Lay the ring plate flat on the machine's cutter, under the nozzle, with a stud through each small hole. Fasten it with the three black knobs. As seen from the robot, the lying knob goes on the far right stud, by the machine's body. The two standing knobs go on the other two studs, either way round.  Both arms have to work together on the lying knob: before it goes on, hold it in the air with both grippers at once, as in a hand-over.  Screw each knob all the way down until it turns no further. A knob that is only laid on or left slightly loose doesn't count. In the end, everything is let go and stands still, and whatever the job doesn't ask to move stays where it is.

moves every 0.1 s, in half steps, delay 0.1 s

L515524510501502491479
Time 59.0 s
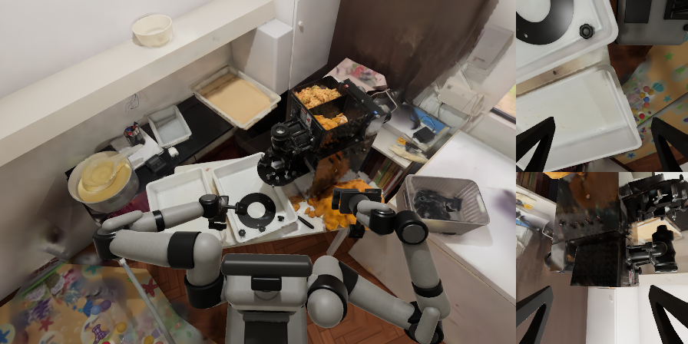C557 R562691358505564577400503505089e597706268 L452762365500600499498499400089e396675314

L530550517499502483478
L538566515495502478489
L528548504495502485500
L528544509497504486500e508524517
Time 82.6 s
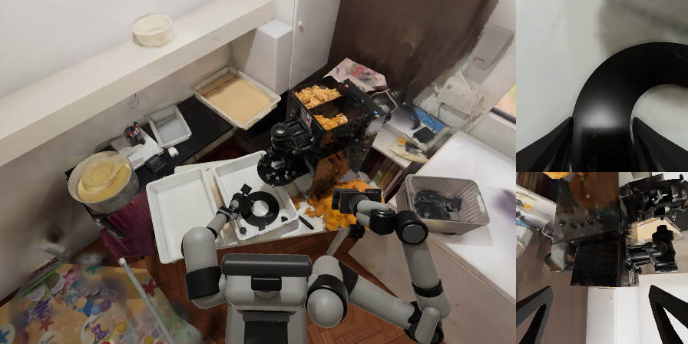C557 R562691358505564577400503505089e597706268 L477828421546568557579498438055e437738328

L503462535509500497490
L504462534510500499490
L506466530510500499490
L506474523508500498490
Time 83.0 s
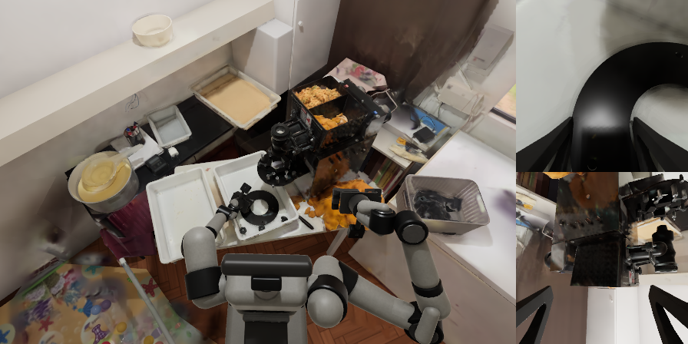C557 R562691358505564577400503505089e597706268 L477825423547566558578499438055e437738328

L504486512
L502496504
hold
hold
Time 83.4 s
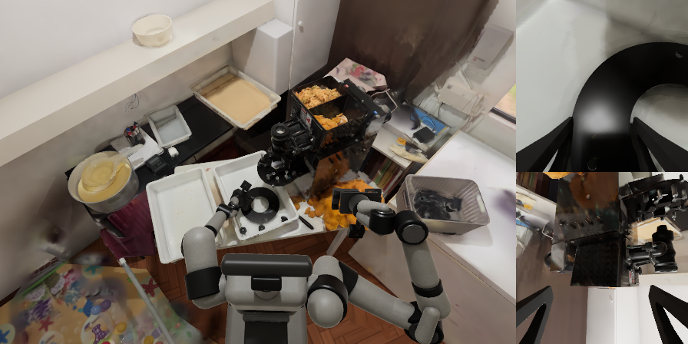C557 R562691358505564577400503505089e597706268 L477824425547565560579500438055e436737328

hold
L500484500
L500470500
L497466498
L492474495
L491450492497502501490
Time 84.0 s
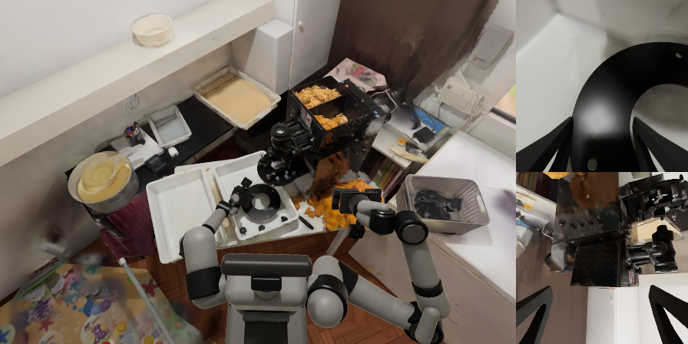C557 R562691358505564577400503505089e597706268 L478816426548564560579500438055e431736327

L488424492
L477406492500506500490
L462410489502506501490
L440422470499510502490
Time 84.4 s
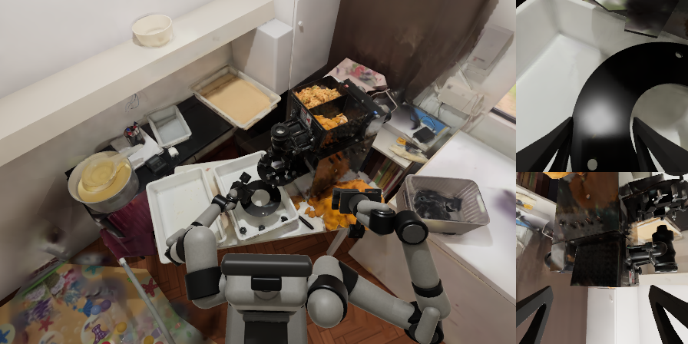C557 R562691358505564577400503505089e597706268 L477798424551563559576499435055e419730323

L422434456497510501490
L412436452497512501490
L414432456499512502490
L433424463499512502490
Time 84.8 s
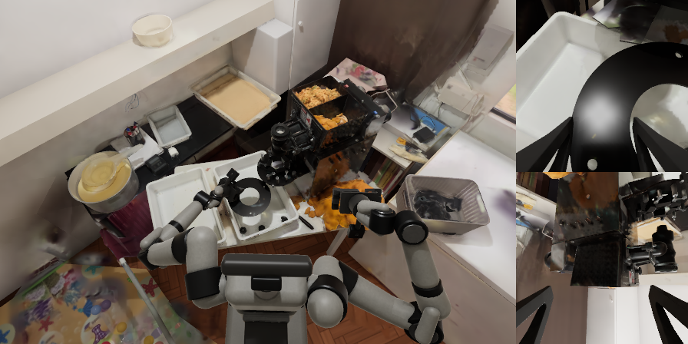C557 R562691358505564577400503505089e597706268 L463782416556562554570499429055e404717317

L451418473498510499490
L474400488499510497490
L486386503503510499490
L503398514502510501490
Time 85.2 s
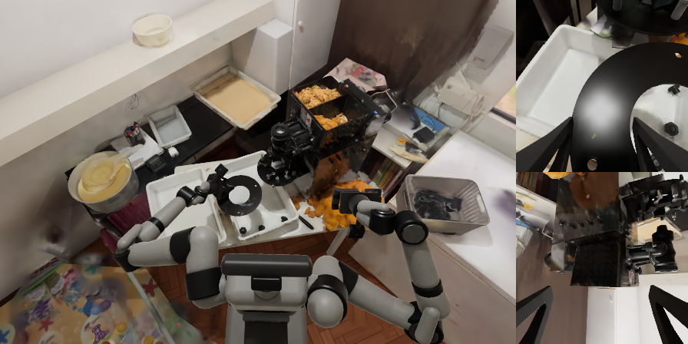C557 R562691358505564577400503505089e597706268 L458764412561562550565497424055e395703314

L514416519500510500490
L522458521498506499490
L526488519
L521506516
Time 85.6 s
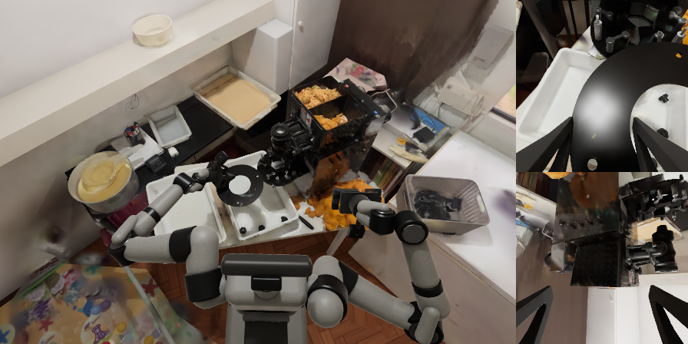C557 R562691358505564577400503505089e597706268 L462752417564561547561498421055e395698317

L511510512
L508506513497502501490
L507502512
L506502509
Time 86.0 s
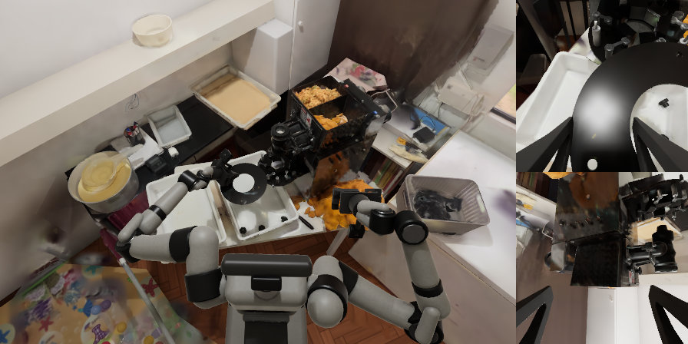C557 R562691358505564577400503505089e597706268 L465753419564561546560497420055e398701320

L503504507
L503506507
L503504507
L502504504
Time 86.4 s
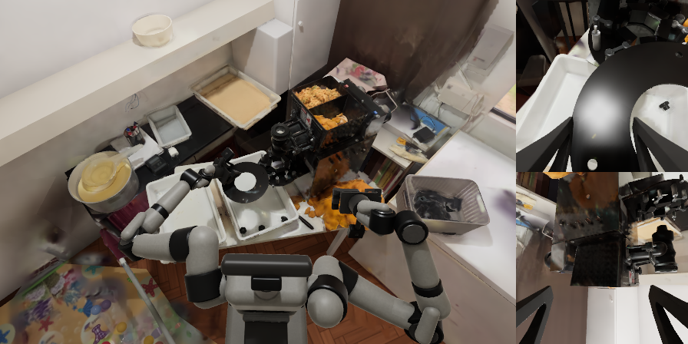C557 R562691358505564577400503505089e597706268 L467754420564561546560497420055e399702321

hold
L494504501
L494504501
L494504501
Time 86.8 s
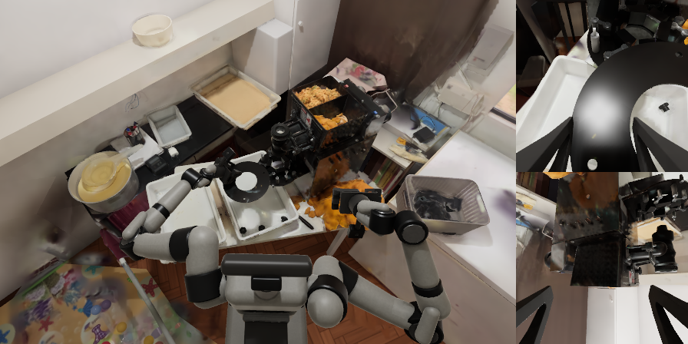C557 R562691358505564577400503505089e597706268 L467754421564561546560497420055e399703322

L496504499
L498502499
hold
L521500519
L545498537501500498490
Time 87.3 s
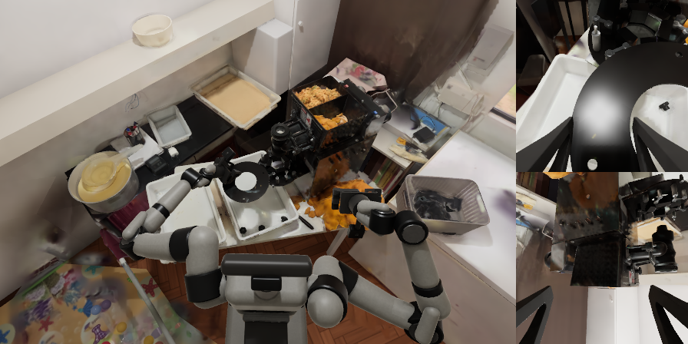C557 R562691358505564577400503505089e597706268 L467755422563563546561496421055e401704323

L550490533
L556486532503502495490
L555492541
L545494534
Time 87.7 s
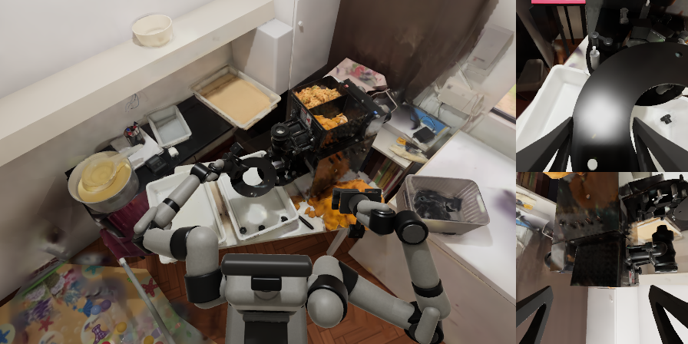C557 R562691358505564577400503505089e597706268 L476755429564562547561497421055e408708330

L553488532503502495490
L556490542
L546494532
L552490530502500497490
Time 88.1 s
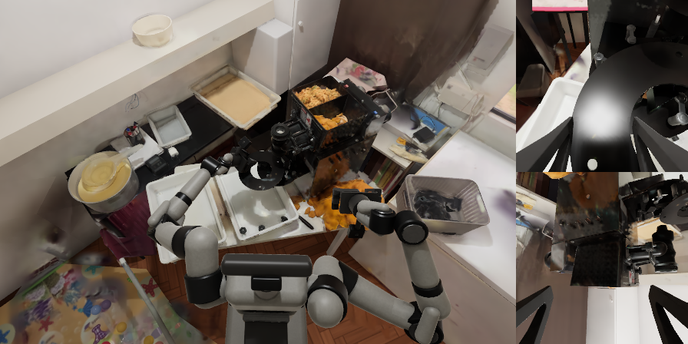C557 R562691358505564577400503505089e597706268 L486754436565560547561497421055e416710337

L557488540
L547490534
L552488530502502497490
L552490534
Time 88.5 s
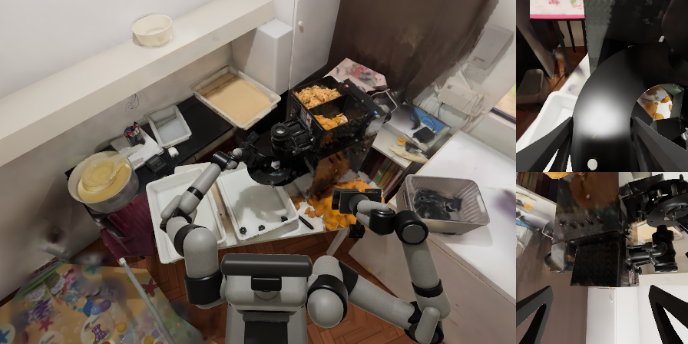C557 R562691358505564577400503505089e597706268 L495753442565559547561496421055e425711342

L549490535504500498490
L538492523505500496490
L527496518505502496490
L510506511
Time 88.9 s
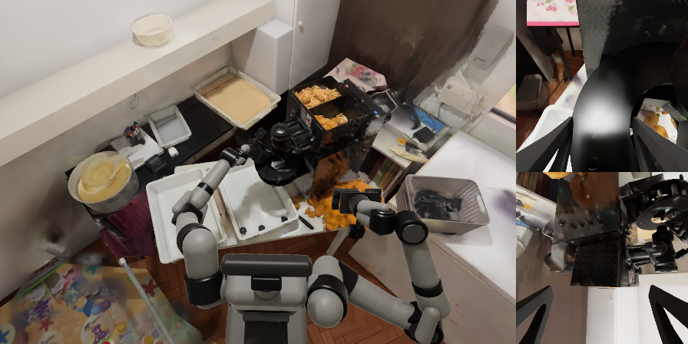C557 R562691358505564577400503505089e597706268 L502754447566558548560497420055e432711346

L504508505
L505506503
L506508502
L504512501
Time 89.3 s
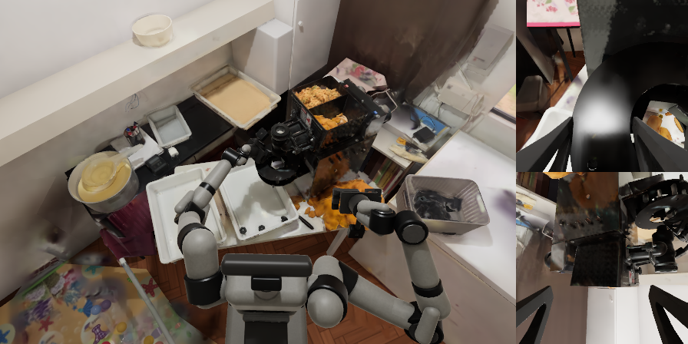C557 R562691358505564577400503505089e597706268 L502756448565558548561498420055e434711346

L504512501
L504514501
L504512501
L504510501
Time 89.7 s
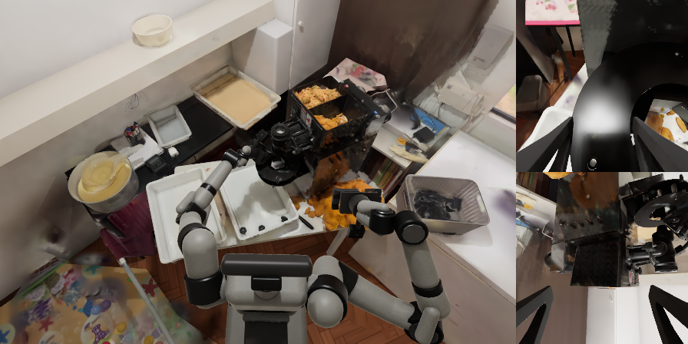C557 R562691358505564577400503505089e597706268 L502758448566558548561498420055e435712346

L503510499
L504514498
L502516497
L501516498
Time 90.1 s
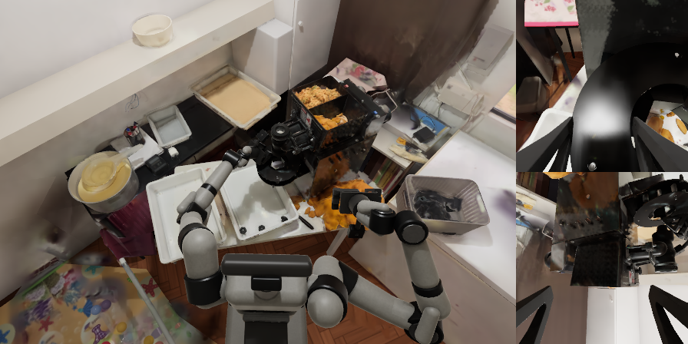C557 R562691358505564577400503505089e597706268 L503758448566557548560498420055e435712346

L499514497
L499512497
L499512497
L498512496
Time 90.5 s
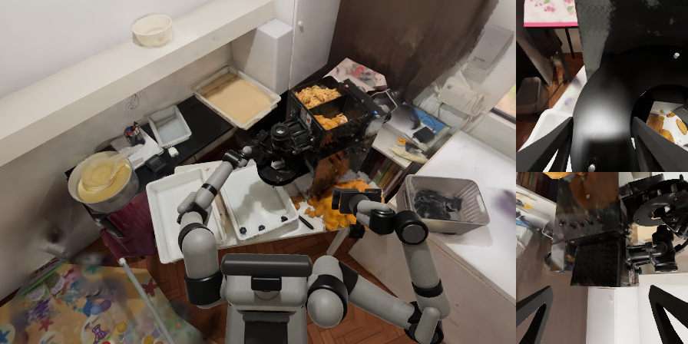C557 R562691358505564577400503505089e597706268 L503759448566557548560497420055e435713346

L501512496
L499512497
L499508497
L499506497
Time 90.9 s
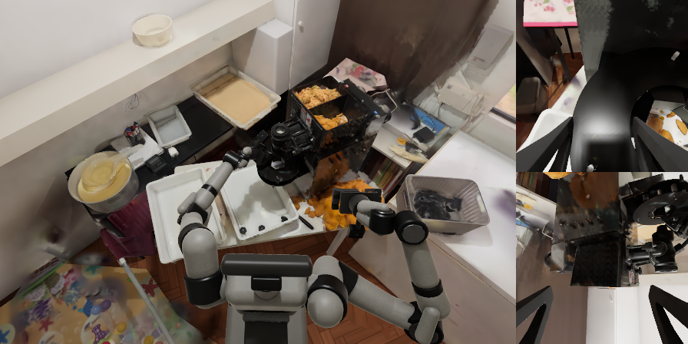C557 R562691358505564577400503505089e597706268 L503759448567557548560497420055e435713346

L499506497
L498504499
L498504499
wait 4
L498502499500498500514
L497502501500498500509
L500500500500500500508
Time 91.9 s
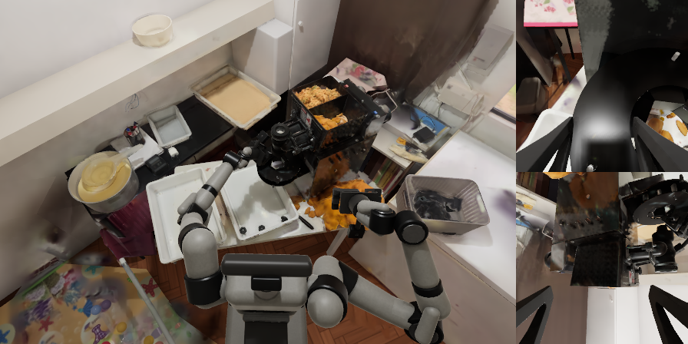C557 R562691358505564577400503505089e597706268 L503760448566557549561497421062e435714346

L502496501
L501494503
hold
L497486501
L497476501
L499466502
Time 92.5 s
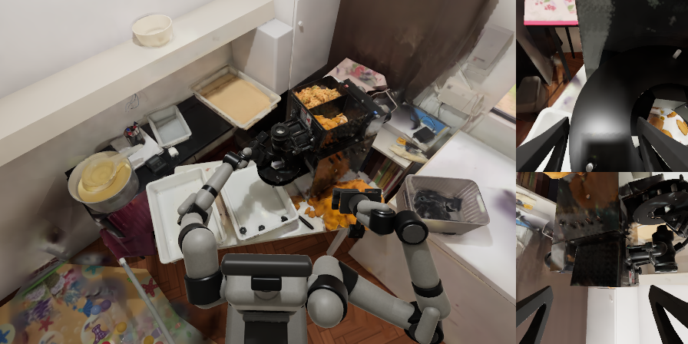C557 R562691358505564577400503505089e597706268 L502759448566557549561497421062e435713346

L501460503
L477470485496502507481
L450480467490504515481
L433486460487506520491
